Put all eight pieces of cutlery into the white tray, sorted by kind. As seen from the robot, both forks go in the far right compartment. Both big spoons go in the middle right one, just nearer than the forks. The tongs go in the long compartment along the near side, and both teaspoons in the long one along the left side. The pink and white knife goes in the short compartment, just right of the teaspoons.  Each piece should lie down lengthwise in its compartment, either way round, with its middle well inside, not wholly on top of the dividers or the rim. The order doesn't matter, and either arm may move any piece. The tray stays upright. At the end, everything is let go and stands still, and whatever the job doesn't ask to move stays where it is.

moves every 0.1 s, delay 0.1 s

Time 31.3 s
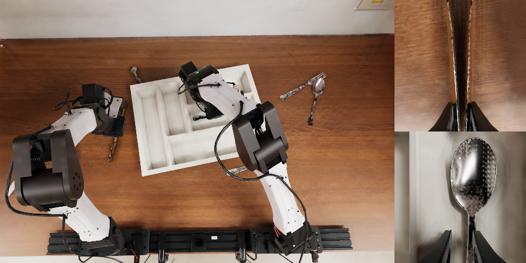C569 R523715353540590517521509403019 L431722335505598520599497489014

R511434509501487506500 L489416524512504505490
R510444509502489506500 L489425524514503505490
R518454511502488506500 L501436522514508505490
R524465508499487505500 L514448511510513505490
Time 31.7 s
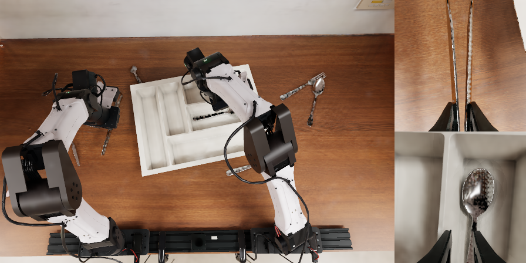C569 R526703354537591519528508404019 L430709337505598520599498487014

R528471505498486504500 L520451508508515504490
R533475504498486503500 L529452511511517504490
R533479503498485503500 L534455512512517504490
R533482502497484503500 L537461508510518503490
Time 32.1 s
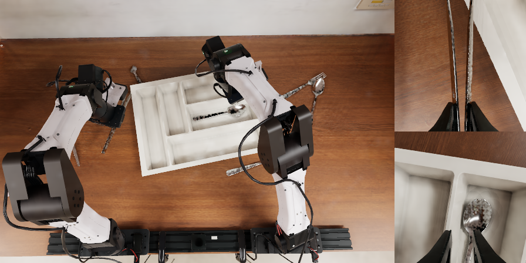C569 R537697358533592520538507408019 L438702336507598518596498473014

R534483502497484503500 L538464507510518503490
R534484503497483503500 L538466508511517502490
R533485503498483503500 L539466507511517502490
R533485503498483503500 L540467506510517501490
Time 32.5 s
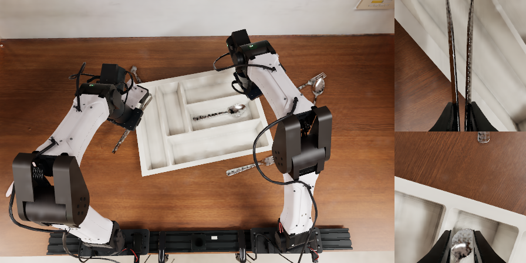C569 R549695360529593520549503413019 L452700333510598515589498455014

R533486502498483503500 L541468506511517501490
R532486503499483503500 L540469507511517500490
R533488502499483503500 L541472505510517499490
R533489501499482503500 L541473505509517499490
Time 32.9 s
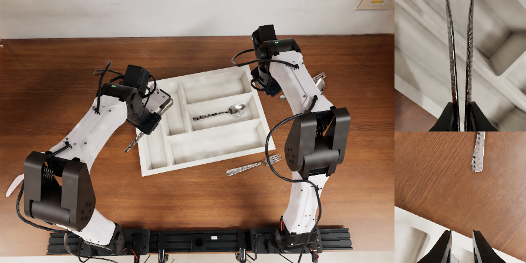C569 R560695362526595519558500419019 L464699331512598513581498441014

R532490500498482503500 L541477503508517499490
R532491500498482504500 L542481502507517499490
R532491501499482504500 L542486501505517499490
R530492503499482504500 L541487500505517499490
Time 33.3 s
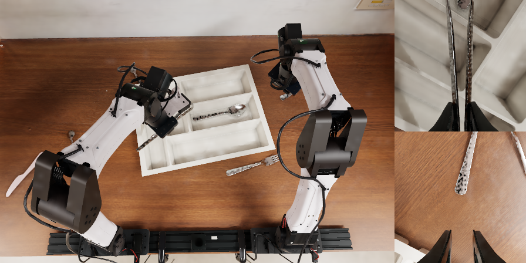C569 R575696362522596517570497428019 L479697328515598512568498427014

R530494505500482504500 L542487501506517498490
R530495507500482504500 L544486500506518498490
R530498508499482504500 L542486501506517498490
R531503508498482504500 L543487500506518497490
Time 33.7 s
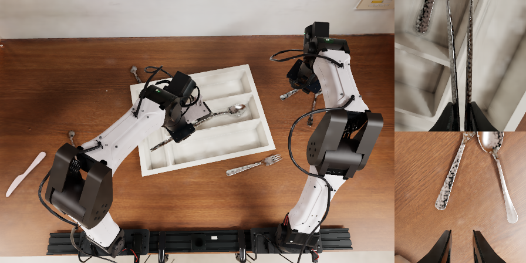C569 R587695362518597518579497439019 L492699324517598507554497416014

R530507506497482505500 L542487501506518497490
R527507505498483505500 L541487501506517497490
R516504505500486504500 L530486503506512497490
R511502505500487504500 L526486504506510496490
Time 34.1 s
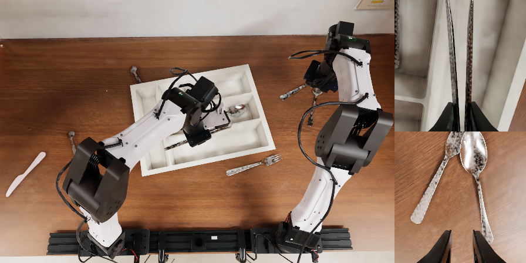C569 R599697363514598515586496449019 L504701321519598503539496408014

R509502506501489505500 L523486506506509496490
R510503506501490505500 L524486506506510496490
R511504503500492504500 L523485506506509496490
R508502503501493504500 L520484506506508496490
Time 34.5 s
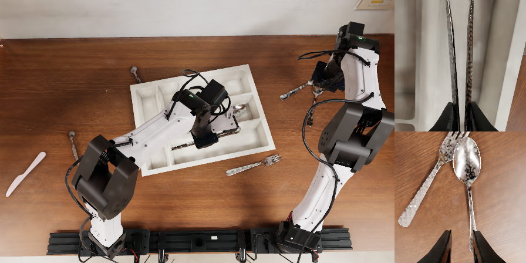C569 R604699364511598515590497457019 L510702319519598501531495405014

R505501504501493504500 L518484507506507497490
R504500504502494504500 L517484507506506497490
R504501504502495504500 L517485506506506497490
R504501504502495504500 L516485506506506496490
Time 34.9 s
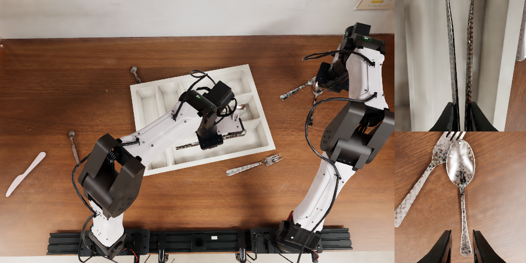C569 R607700364509599514592497462019 L514703319520598500526495404014

R504501504502496503500 L515484507506505496490
R501500503501497503500 L512483508506504496490
R498499503501497503500 L511482510506503496490
R498498503502498503500 L510482510506503496490
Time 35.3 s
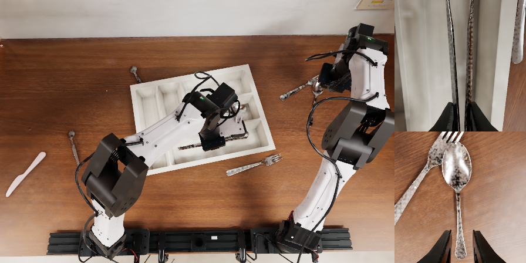C569 R608701364508599514593497464019 L515703318520598500523495403014

R498498503502498503500 L509482510506502496490
R498498503502499503500 L509483509506502497490
R498498502502499503500 L508483509506502497490
R498499501 L507485507505502497490
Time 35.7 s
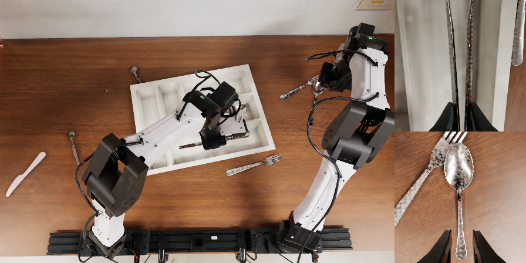C569 R608700364507599514594499465019 L516702319521598501522496403014

L503490504504501498490
L501492503503501499490
L501492503
L501492503
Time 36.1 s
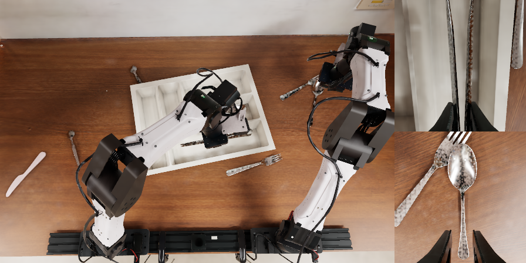C569 R608700365505599515594501466019 L517701319522598502521497402014

L500493502
L499495501
L499495501
L499496501
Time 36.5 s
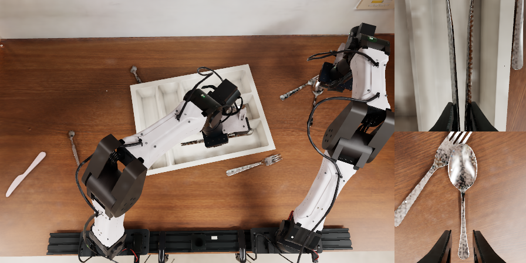C569 R608700365504599515594501466019 L518700320523597503520498402014

hold
hold
hold
hold
R501515500500500499512 L500515501
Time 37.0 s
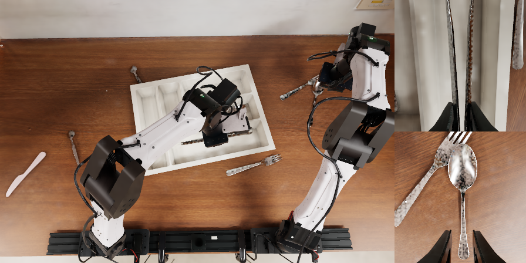C569 R608700365504599515594501466019 L518699320523597504521499402014

R501529499500500499512 L500530502
R499538495498500500506 L497542499
R499527493 L492541494495499504490
R499523495 L492542493494499505490
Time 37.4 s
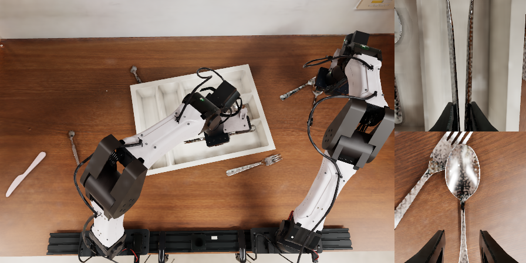C569 R608708366505598517594501466030 L520701323527596509520503402014

R499522496 L492543494494499505490
R499524496 L491546493493499505490
R499523495 L490544492493499506490
R499523495497500501500 L490540492494499505490
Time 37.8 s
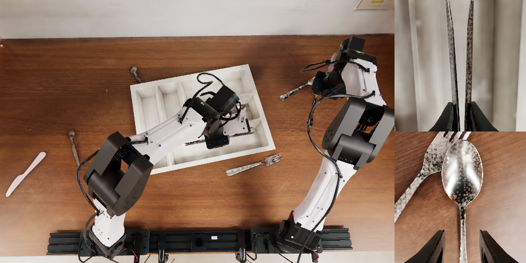C569 R608713366506598518594501466030 L520708323527596509520503402014

R499522494496500501500 L490536492494499505490
R499521494496500501500 L490534492494499505490
R499520495497500500500 L490534492494499505490
R499520495 L490535492494499505490
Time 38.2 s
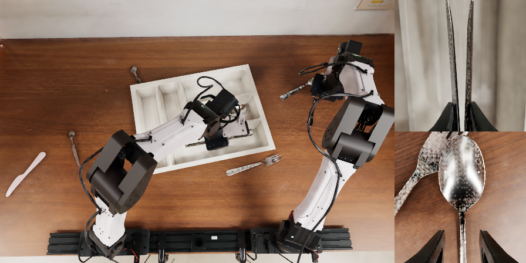C569 R608716366505598518594501466030 L520711323527596509520503402014

R498520494497499501500 L489535492494499505490
R498517494496499501500 L489532492493499505490
R498515494496500501500 L489529492493499505490
R499512495497500501500 L490526492494499505490
